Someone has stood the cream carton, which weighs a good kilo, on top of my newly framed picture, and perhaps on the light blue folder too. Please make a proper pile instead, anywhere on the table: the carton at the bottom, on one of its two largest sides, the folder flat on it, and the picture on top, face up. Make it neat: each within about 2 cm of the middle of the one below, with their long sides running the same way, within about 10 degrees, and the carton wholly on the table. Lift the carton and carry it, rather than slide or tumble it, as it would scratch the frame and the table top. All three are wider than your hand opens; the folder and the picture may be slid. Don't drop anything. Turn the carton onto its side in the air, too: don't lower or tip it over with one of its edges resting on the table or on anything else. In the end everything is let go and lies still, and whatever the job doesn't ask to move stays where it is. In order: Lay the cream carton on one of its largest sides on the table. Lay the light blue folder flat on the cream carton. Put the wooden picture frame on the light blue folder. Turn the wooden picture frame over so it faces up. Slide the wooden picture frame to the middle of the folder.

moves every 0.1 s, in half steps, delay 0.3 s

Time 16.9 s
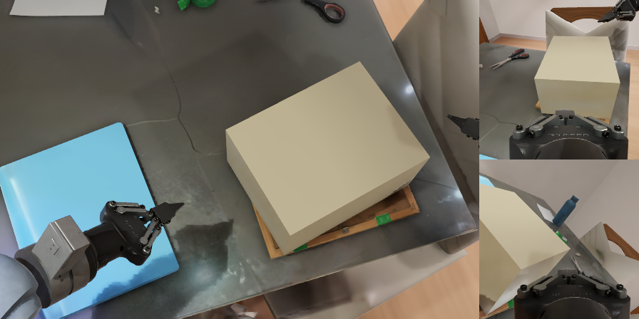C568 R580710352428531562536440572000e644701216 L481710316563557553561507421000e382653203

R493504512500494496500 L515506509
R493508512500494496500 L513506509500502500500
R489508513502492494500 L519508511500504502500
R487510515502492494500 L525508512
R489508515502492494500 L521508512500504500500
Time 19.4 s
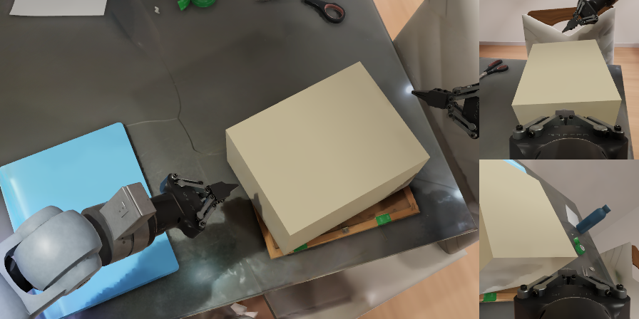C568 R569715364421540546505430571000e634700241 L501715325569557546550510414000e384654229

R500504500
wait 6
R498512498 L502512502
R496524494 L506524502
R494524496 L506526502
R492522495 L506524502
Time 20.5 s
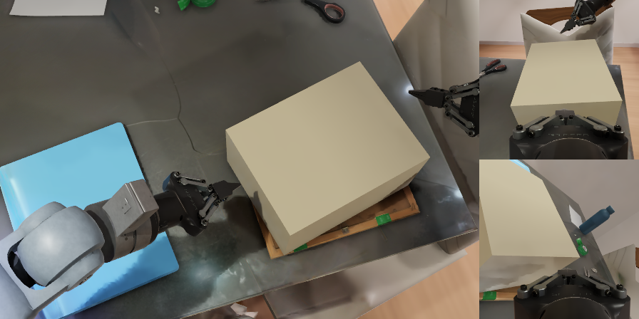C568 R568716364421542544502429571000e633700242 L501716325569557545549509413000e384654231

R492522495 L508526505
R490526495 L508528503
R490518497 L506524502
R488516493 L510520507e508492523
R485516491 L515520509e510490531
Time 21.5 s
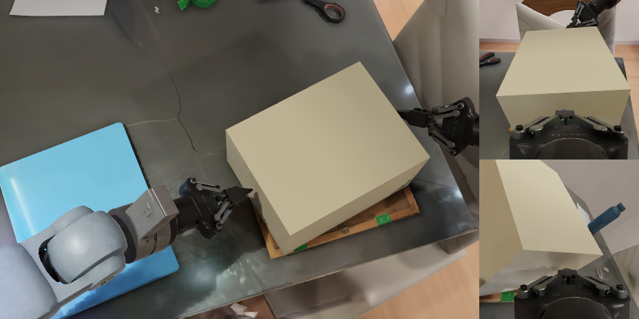C568 R564727361421542544502430571000e632704239 L506727327569557544549509413000e387655239

R469496486502494504500 L514486503504504496500
R469496486502492504500 L514484503
R459494481502490504500 L518480503504502496500
R450494476502488504500 L522472504506504496500
R448494476500488504500 L522472502506504496500
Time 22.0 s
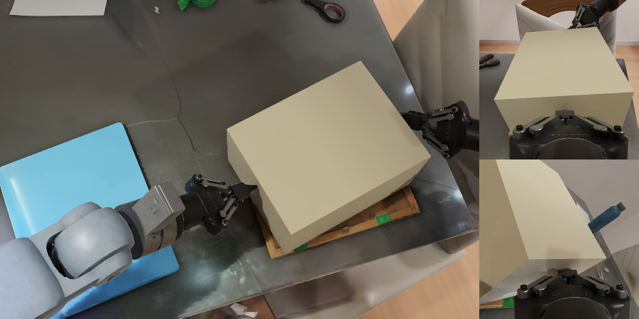C568 R563728360421542545503429571000e632706237 L508728328569557544548509413000e388655242

R451482478502490504500 L522462504506504494500
R451470478502490506500 L524452504506504494500
R451460478504488506500 L524442504506504494500
R453458483506488506500 L526440506509504493500
R453452487506490504500 L523436512511504493500
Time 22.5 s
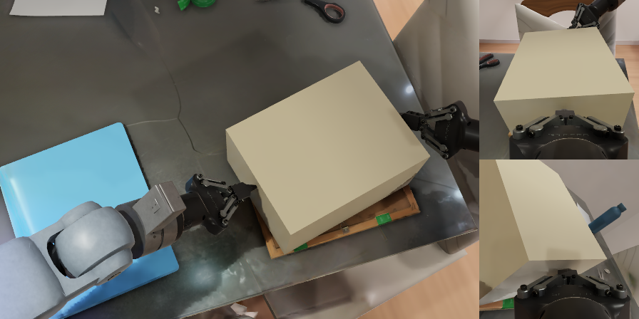C568 R562728360421542545503430571000e632706238 L508728328569557544548509413000e388655242

R449452488506490504500 L519436513509504493500
R447446490508490505500 L517432517509504493500
R449458486506490504500 L517442515508504495500
R442468492508488505500 L510452523508502495500
R436474497508488503500 L504456528508502495500
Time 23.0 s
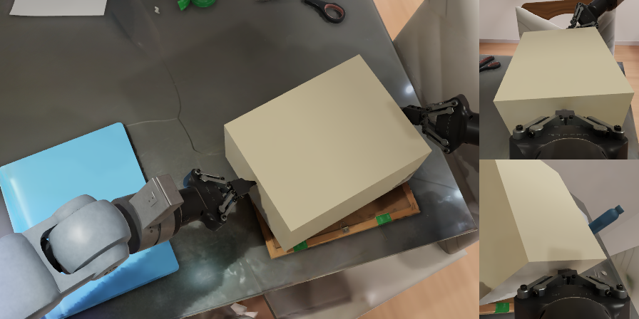C568 R561723361421542545503430571000e632705239 L508723329569558543548508413000e388654241

R432474503508488503500 L501456536510504495500
R432476503508490503500 L501454538511504493500
R434478503510490503500 L505454536511504493500
R436480503508490503500 L508454535511504493500
R435480505508490503500 L509454537511504493500
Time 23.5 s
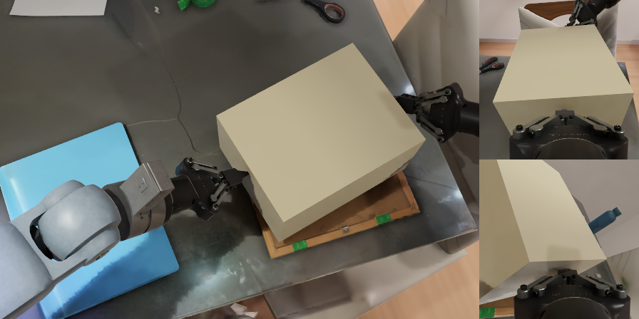C568 R558720365422543546500427569000e630704243 L504721332569558542547508412000e388653241

R433478507510490503500 L509454537511504493500
R433478505510488503500 L509452537511506493500
R432478503508488503500 L509452535511506493500
R431478505508490503500 L511452537511504493500
R434478501510490505500 L514454531511504493500
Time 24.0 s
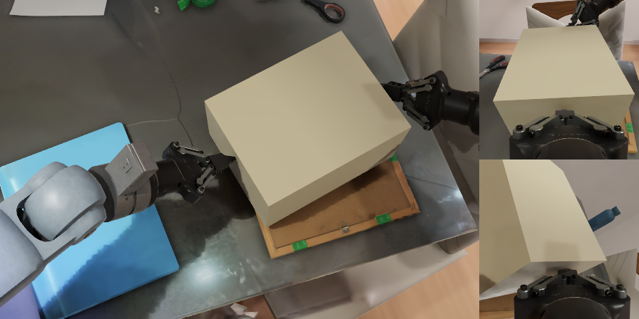C568 R553720370424543548498424565000e626704247 L499721338570558542547508412000e388653242

R434478501508490505500 L516454531511506493500
R432480503508490503500 L516452533511506493500
R429476505510488503500 L513452535511506493500
R427476505510488505500 L513452535511506493500
R427476505510490505500 L513452535511506493500
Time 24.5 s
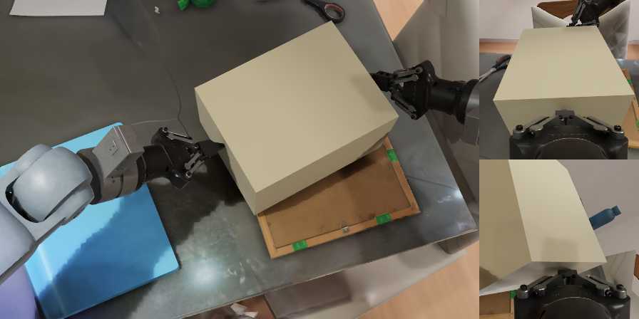C568 R549720375425544549495422563000e622704251 L495721344570558542546508412000e389653243

R427476505510490503500 L515452535511506493500
R430474501508488503500 L518452531511506493500
R428472501508488505500 L518452531511506493500
R426474503510488505500 L518452533511506493500
R424474502510488503500 L518452533511506493500
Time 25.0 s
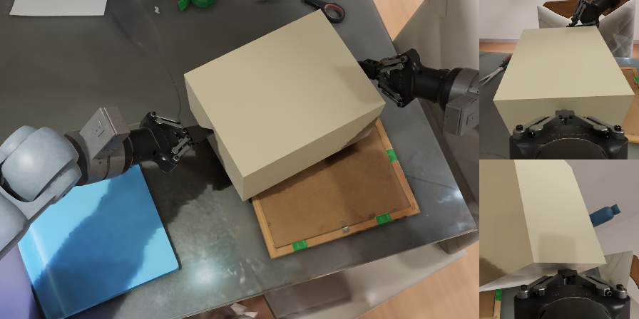C568 R545720381426544551493420559000e618703256 L491722350570558541546508411000e390653246

R424474502510488503500 L518452533509506493500
R422472502512488505500 L518452533509506493500
R422472502510488505500 L517450535511506493500
R424472498508488503500 L522450532511508493500
R424470500510486503500 L522452532511508493500
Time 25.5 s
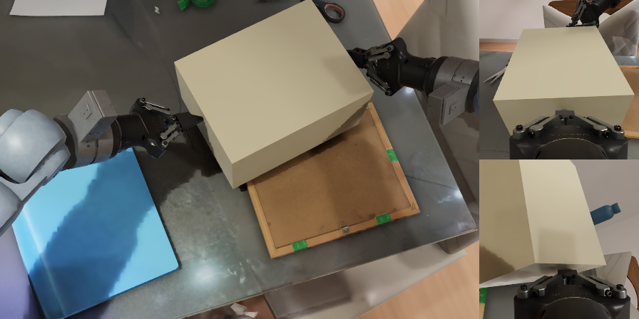C568 R541720387428545553491418556000e614702260 L486722356570558541545507411000e391653249

R420470502512486505500 L522452534511506493500
R418470502510488505500 L520454534509506493500
R418470500510488505500 L522454532509506493500
R418468502510488505500 L522454534511506493500
R416468502510486505500 L524456532509508493500
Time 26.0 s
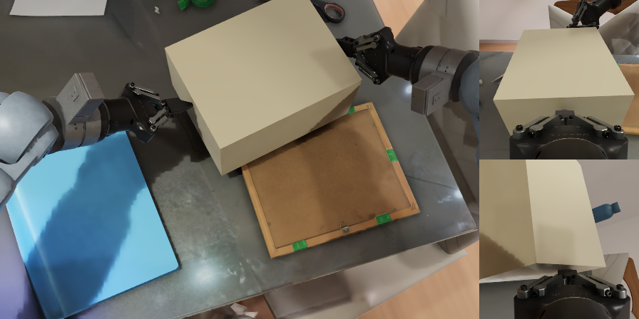C568 R537721392429545554488416553000e610700264 L482721362571558540544508411000e393653252

R418466498510486505500e480482523 L526456528509508493500
R416466498512488505500e482482521 L526456530509506493500
R416466498510486505500 L526456530509508493500
R416468500510486505500 L528456530509508491500
R412464502512486505500 L526458532509506491500
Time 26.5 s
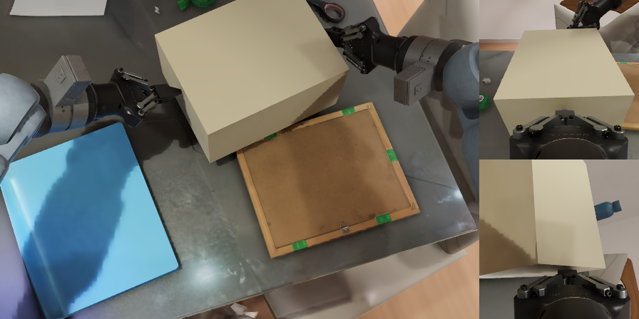C568 R532721398431545556485415550000e606697269 L477721368571558540544508411000e395653256

R410466499510486505500 L526460532509506493500
R410464499510486505500 L528458532509508493500
R414462494510486505500e479480518 L530456526509508491500
R412468492510486507500e481480517 L532462526509506491500
R412472494510486507500 L534466529507506492500
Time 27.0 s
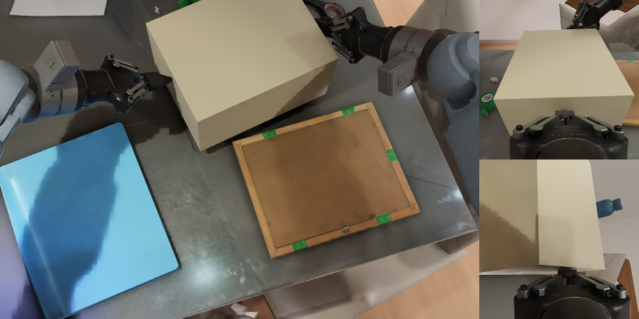C568 R528721404432545558482413547000e602693273 L473721374571558540543508410000e398653260

R412476496510486505500 L534468529507508492500
R406474493510484505500 L530468528509506491500
R411480485507484509500 L536476523509506491500
R419488478505484508500 L545482515507506490500
R422494476505486508500e485494507 L549486510507506490500
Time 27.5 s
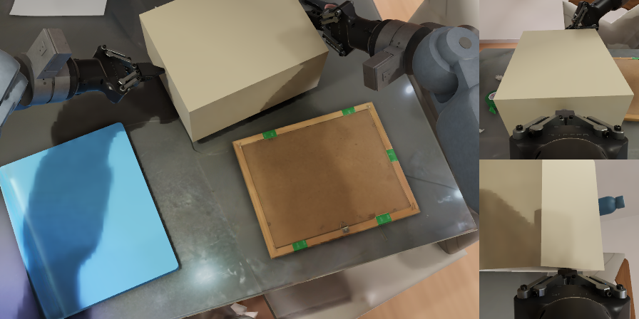C568 R525723408434545560480412544000e598689276 L469723379572558539542509410000e401654264

R420488476505486508500e487492507 L549478510507506490500
R422482474505484508500 L551474510509508491500
R424478476505484510500 L556474508509508491500
R418478474505484510500 L552476506507506490500
R416478472505484508500 L550474508507506490500e513490515
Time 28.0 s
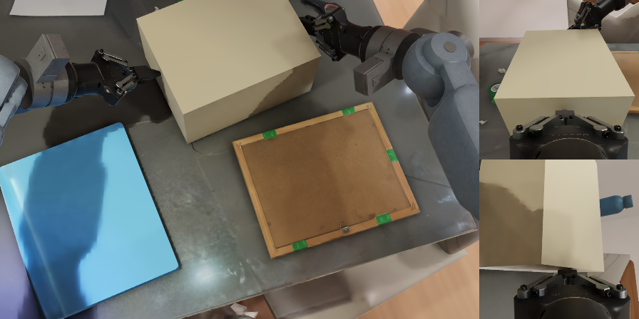C568 R524729409434545560479412543000e596688277 L468729381571558540543509410000e403657266

R426480473503486508500 L544474505505506492500e513488515
R436486473502488506500 L538478503504506496500
R438488473502488506500e496492504 L536480503504506496500
R447490478502490506500e500490504 L530482502504504496500
R459492481502490502500 L524486502
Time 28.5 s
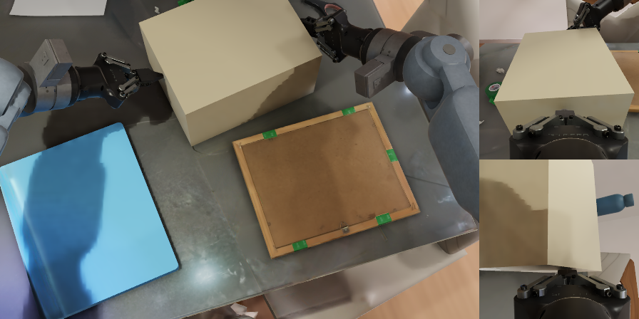C568 R524731410434545560479412543000e596688277 L468731381572557540543509410000e404657267

R469494484502492502500 L518490501502502498500
R477496488500494502500 L512494501
R481498489 L508496499
R488498493500496502500 L502496498500502500500
R496498498500498500500 L496496496e500488500
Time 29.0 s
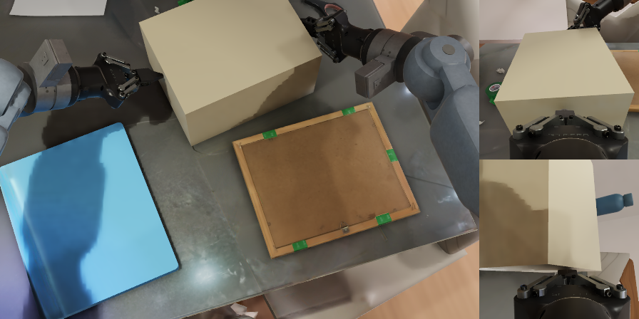C568 R524731410434544560480412543000e597687278 L468731381572557540543509410000e404656267

R504498502 L490498495
R510500505500500500500 L488500497500498502500
R508500505 L490500499
R512490507 L488488495
R517480509e514480503 L486480493
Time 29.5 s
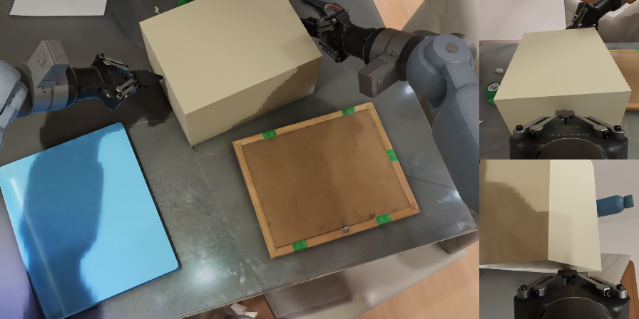C568 R525731410433545559479412542000e597686278 L467731380572557539542509410000e404655267

R516480507e514480503 L486480495
R518480507 L488482493
R515478509 L487480491
R517474509 L483476491
R517478509 L486480493
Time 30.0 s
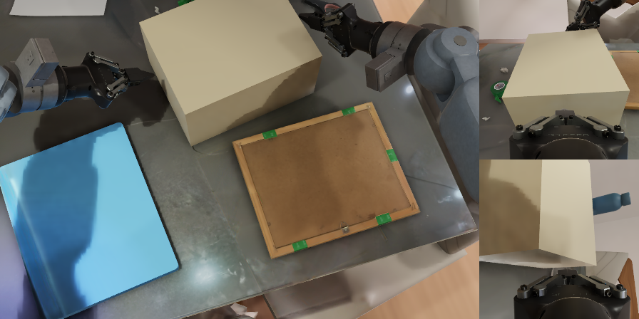C568 R527728411433545559479412543000e598683279 L464728379572557540543509410000e402654264

R510488505 L494490496
R506496502
R504498500
R504498500
hold
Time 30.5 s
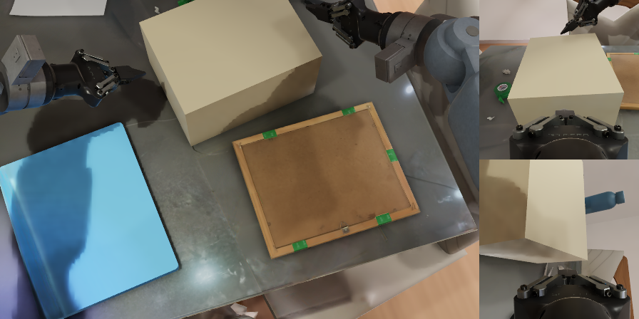C568 R530724412433545560479412542000e598680280 L461724378572557540543509410000e400652262

hold
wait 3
R504492494498502502500 L494500496500498500500
R509482489494502504500 L486500493500496498500
R511476485494500504500 L485500491498494498500
R507474486494500502500 L487500489498494498500
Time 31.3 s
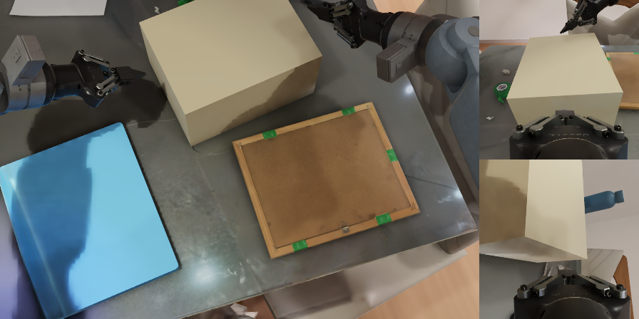C568 R531724412433544560480412543000e599680279 L461724378571557540543509410000e400652262

R505476484494500502500 L489498487498494498514
R501474480494500502500 L487500487498494500507
R502476478494502502500 L489500487498494500500
R500476478494500504500 L489500487498494498500
R498478478494500504500 L489500487498494498500
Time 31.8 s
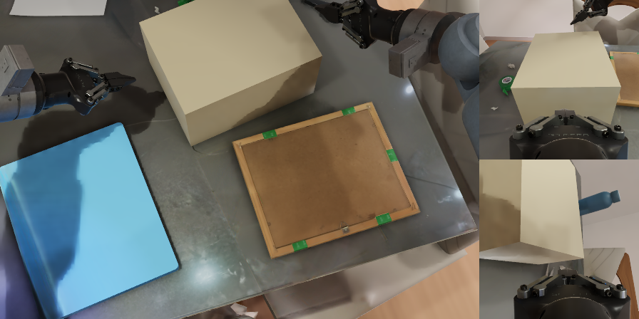C568 R533719408433547557482415549000e605680277 L456724375570557543548507413004e396652257

R501480480494502502500 L487500487
R499484484 L493498491500496500500
R493488481496498502500 L491500491500494500513
R490492475494500504500 L491500485498494498513
R490492473494500504500 L487502483498494498509
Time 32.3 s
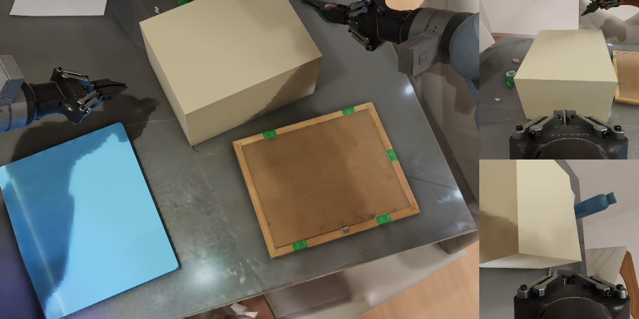C568 R534714403433549556485418555000e611680275 L452724372568558546553506415005e393651252

R486492471492500501500 L487500483498494498500
R488490473492500501500 L489500483498494498500
R486486473494500504500 L489500483498492498500
R490490475494502502500 L489500483498494500500
R484496475494500502500 L491500483498494500515
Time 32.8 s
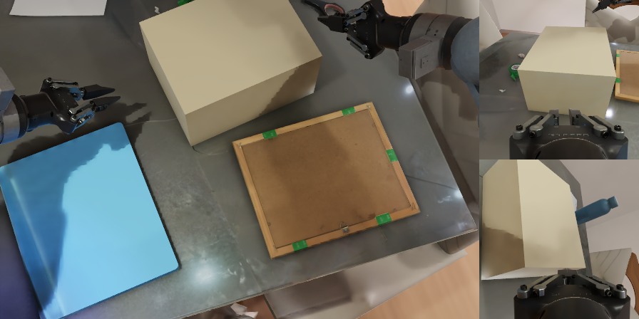C568 R533712397432551553487421560000e614681273 L449725368565558549558504418016e390651246

R480498474494500504500 L491500483498494498515
R482502475494500502500 L491502481498494498511
R482502475494500502500 L489502483498494498500
R480500474494500504500 L491500483498494498500
R482502475494500504500 L489502483498492500500
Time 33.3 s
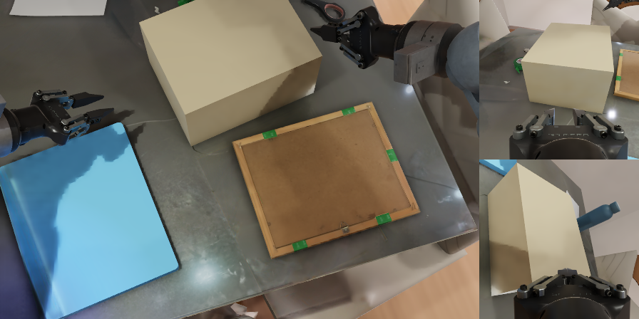C568 R529711390432553550489425565000e616682271 L445725364562558552563503422029e387651240

R482500477494500502500 L491502481498494498500
R485500483494500502500 L497500486500496498500
R485500483494500502500 L495500488500494500515
R483506481494502502500 L495502484498494498515
R478506478494500502500 L493502481498494498510
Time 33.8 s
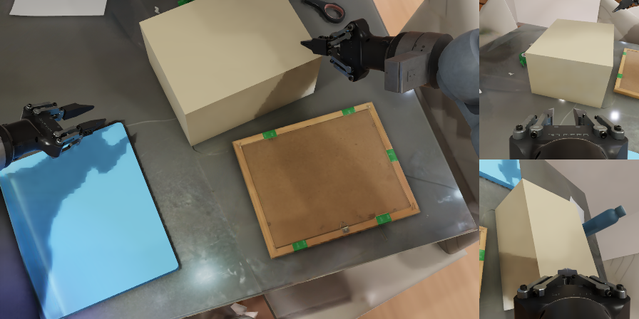C568 R525711385431555547491429570000e618684269 L442726360559559555568501426031e385652233

R478506476494500502500 L491504481498494500500
R478506478494500504500 L491502481498494498500
R476506476494500504500 L491500483498494498500
R480506478492502501500 L491502481498494498500
R481502483 L497500486
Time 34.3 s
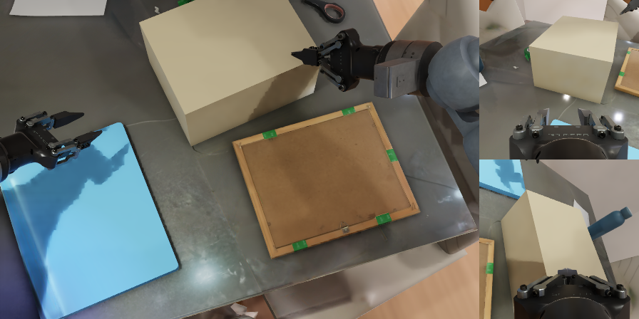C568 R521712380431556545494433574000e618685269 L439727356556559558572500430045e383652227

R481504485496498502500 L495502486498494500515
R479508480494500504500 L493502485498492500515
R475510480492500503500 L495502482498494498511
R473508480494500504500 L493502481500494498500
R477508480494500502500 L491502481500494498500
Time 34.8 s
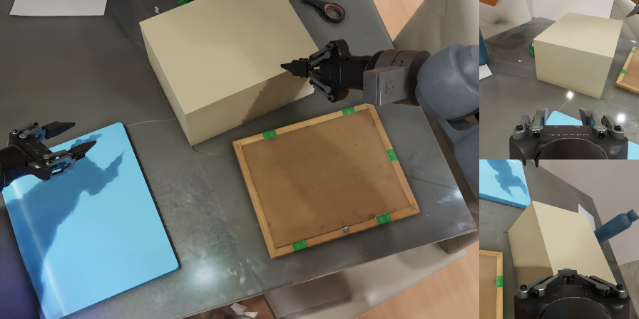C568 R517714375430558542495438578000e617686268 L436728352553560560576498435054e382653222

R477508480494500502500 L493504481498494498500
R475506480492500501500 L495504482496494498500
R479508482494500502500 L497502486498494500500
R481508485496500502500 L495502486500494500515
R479510482494502504500 L495502482498494498515
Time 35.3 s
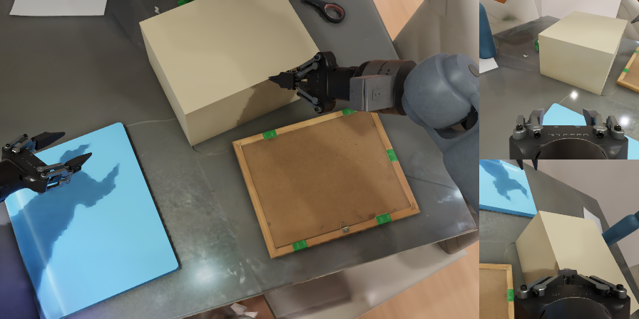C568 R511716370429559539497443582000e616688268 L434728347550560562579497439060e382654215

R473510482494502504500 L493504481498494498510
R473510482494500504500 L495504482498494498500
R475508482494500504500 L493504479498494498500
R477510484494502502500 L493506479498494498500
R475508482494502502500 L493508479498494500500
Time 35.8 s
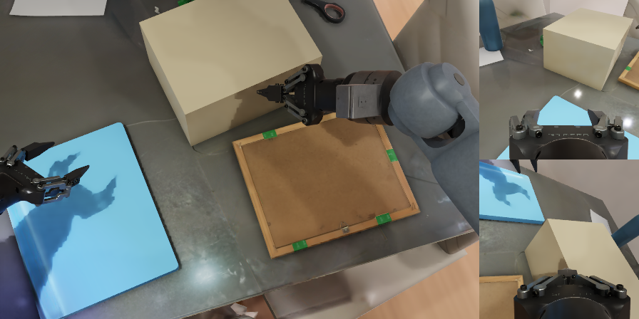C568 R506719365428560536499448586000e615690268 L432729343547560564583495444075e381654209

R479504486 L497506484498496500500
R481508489496500502500e486516499 L497506484498494498515
R479510486494500504500e484518499 L493506481498494498515
R475512482492500503500 L494508477496494498511
R479512484492502503500 L493508479496492500500
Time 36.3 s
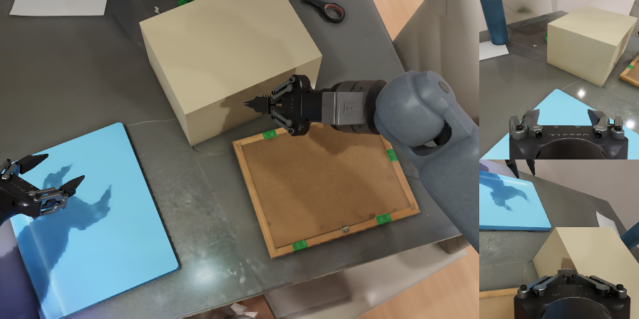C568 R502721361428561533501453588000e613692268 L430730339544561566586494449077e381655204

R477512482494502504500 L495506480498494500500
R477512482494500502500 L497506480498494498500
R475508484494500502500 L493506481498492498500
R481506489496500502500 L497506484
R483510489494502502500 L497506484498496500510
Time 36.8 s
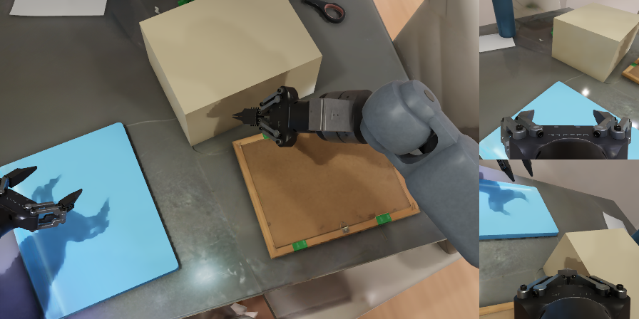C568 R497724357426561529503459591000e610696267 L427731334540562568589493454090e382655198

R479514486494502504500 L495508482498494500510
R475512484494500504500 L496508478498494498507
R477512484494502502500 L496510478498494498500
R477512486494502502500 L493508479498492498500
R475514484494500504500 L495508482498494498500
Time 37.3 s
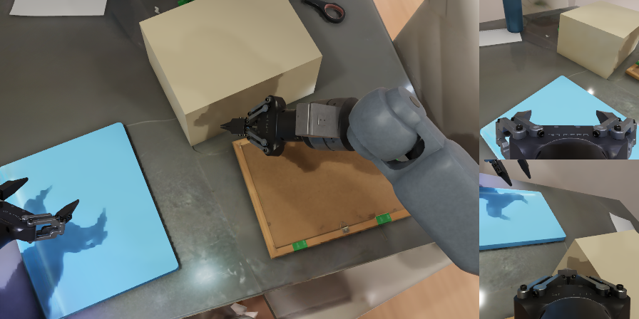C568 R492727353425561526504465594000e607698267 L425733329537562569591492459098e383655193

R477514486494502504500 L495508480498494498500
R484512493494502502500 L495506484498494500500
R483510491494502502500 L497506484498494500500
R481512489494502502500 L497508484498494498500
R477514486494502504500e496498504 L495510480498494498500
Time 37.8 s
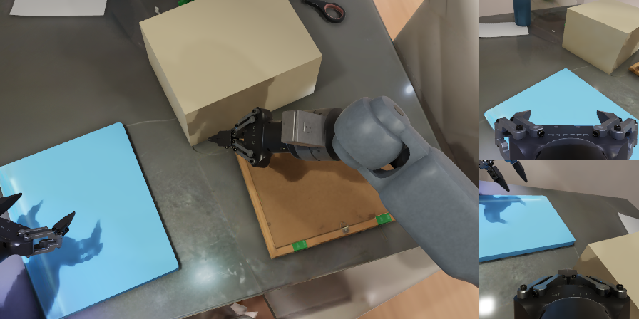C568 R486730349424561523506471596000e604700267 L423735324533563570593490465099e384656187

R479514488494502504500e498496504 L493510479498494498500
R483518489494502500500 L495508482498494498500
R481516491494502502500 L495508482498492500500
R477516486494502502500 L495508480498492498500
R484514493496502502500 L499508484
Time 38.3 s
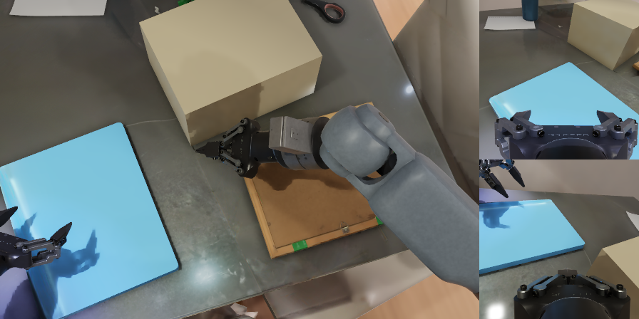C568 R482733345423561520507478597000e603701267 L422737320529564571595489470099e385656183

R483512491496502502500 L495508486498496500500
R483516491494502502500e498494506 L495508486498494500500
R479516488492502503500e497492508 L495512482498492498500
R483518491494502502500 L495512480498494498500
R483518491494502502500 L495512482498494498500
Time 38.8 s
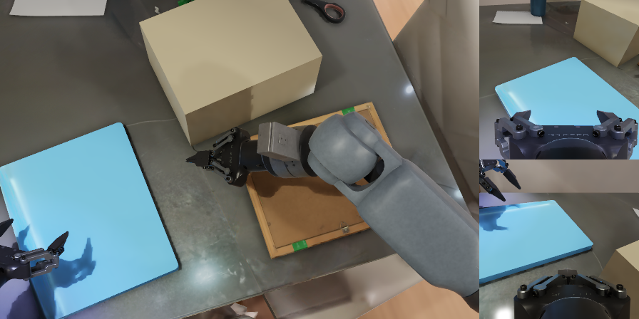C568 R477736341422561517509484598000e600703267 L420738316526565572596488476099e386655179

R481516489 L495510486498494500500
R484516493496502502500 L497510486498494500500
R484514493494502502500e497492508 L497508486498494498500
R490510497e503484510 L499506490
R496510502 L498506494
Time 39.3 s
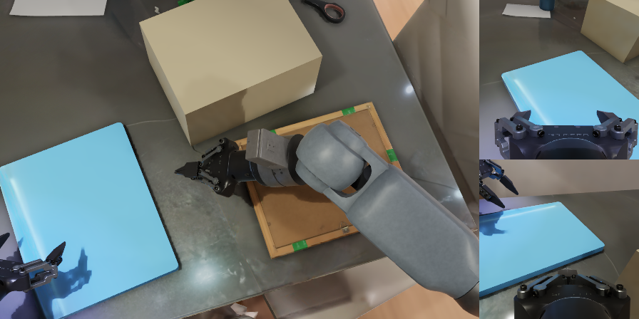C568 R472740338421560514509489599000e599704267 L418741312522566572598487482099e388655175

R496512500498502500500 L498506494500496500500
R492512495 L497508492
R490512495496502500500 L499508492500496498500
R490510497e501486508 L496508494
R492510499498502502500e505482510 L498506494
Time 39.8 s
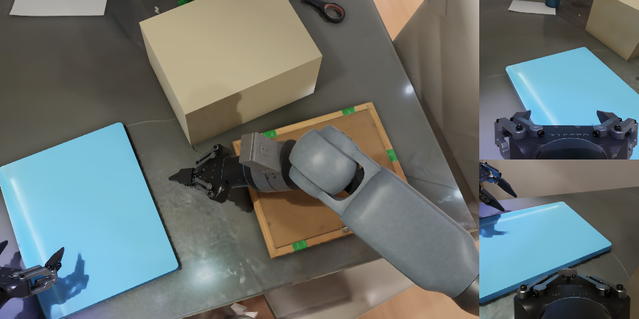C568 R470742336421560512510493599000e598703268 L417743309520566572598487485099e389655173

R498510502 L498504494498498500500
R500510502498502500500 L498506494
R496508500 L498506494498498500500
R494510500 L496506494500496500500
R492508497498502500500e501484510 L498506494
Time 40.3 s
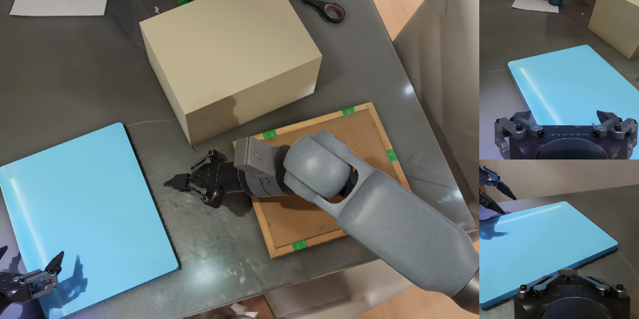C568 R467744334420559511511496599000e598701269 L417744308519567572598486487099e389655172

R494508498e503480512 L500506496498498498500
R500508504500500498500 L498506496
R498508502 L496506496500498500500
R494508500498502500500 L496506496500496500500
R492508495 L494506494
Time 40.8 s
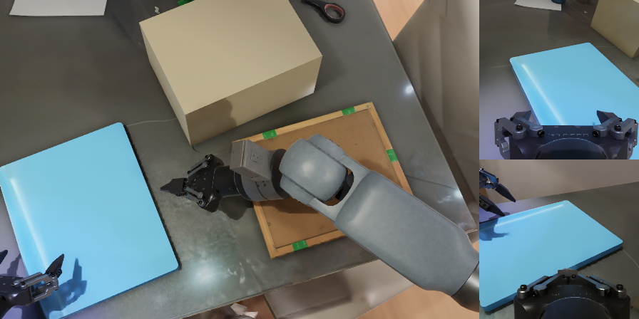C568 R466746333420559510511499599000e598700270 L417745307517567572598486489099e389655172

R496506500e502488506 L500502496
Re503486508
R502500506
R502500506
R502502504
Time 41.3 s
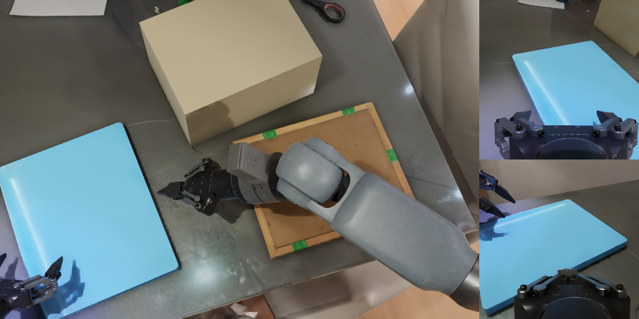C568 R465747331420559509511501599000e598699270 L416746306516567572599486491099e389655171

hold
hold
hold
hold
hold
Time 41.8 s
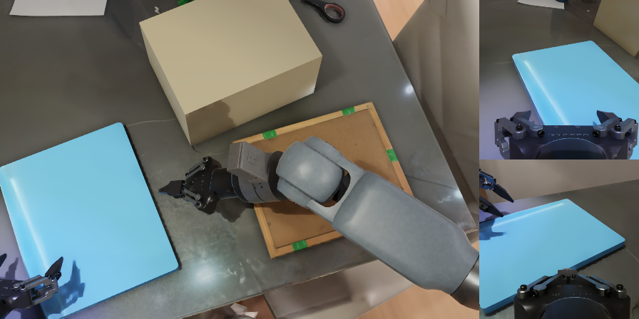C568 R465747332420559510512500599000e598699271 L416747306516567572599486491099e389655172

hold
R498510500 L502512502
R496522500 L504524502
R496532498 L502530500
R496534496 L500530502
R496530498 L500526504
R496524498e496494506 L502520504
R494518498e497490508 L502516504
R488510495 L509510509
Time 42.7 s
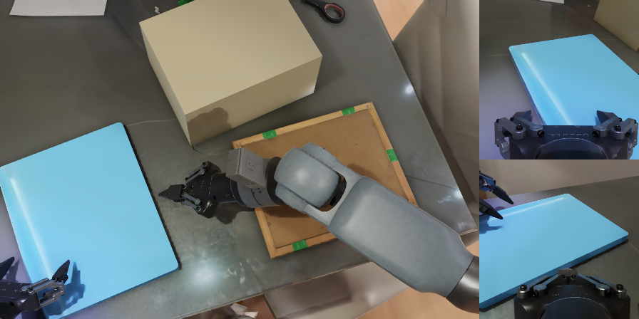C568 R464752332420559510512499599000e597700270 L417752306517567572598485491099e388655175

R480506493 L515504511
R477498484498498502500 L521496510500502498500
R480496478498496504500 L525492508502504496500
R483494481498496504500 L524490506
R476490474498494504500e493492508 L531488508502506496500
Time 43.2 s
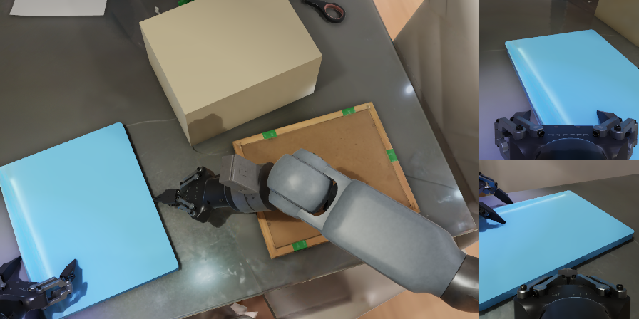C568 R462755331420559510512499599000e595699271 L419756307516567572599486492099e386655179

R468488466498492506500e491490509 L541484509502508494500
R468486466498492506500 L541484509502508494500
R473474464498492506500 L541472511502510494500
R473462464498492506500 L539462511504512494507
R471458464498492506500 L539458511506510494500
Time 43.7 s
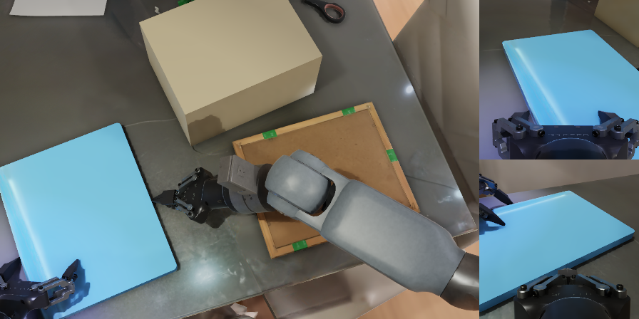C568 R461755331420559510512500599000e595698272 L420756307516567572599485492103e386655179

R473462454500496506500 L537472509502518496500
R480470446500498504500 L537480511502528496500
R474474438498496504500e514494499 L527484514504526496500
R473472436498496506500e514490501 L525488514502526496500
R479474434500496504500 L531488514502528494500
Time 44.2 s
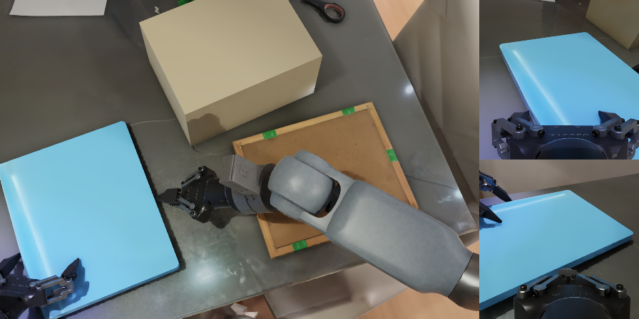C568 R463753330421560513515499599000e598697272 L421752307521567571598485485104e387655178

R477474434500498504500 L529488514502528494500
R473474434498498504500 L527490514502530496500
R475474436498498504500e510494499 L529488516502532496500
R474472442498498506500e510486505 L531488514502528496500
R474474442500498504500 L531490514500530496500
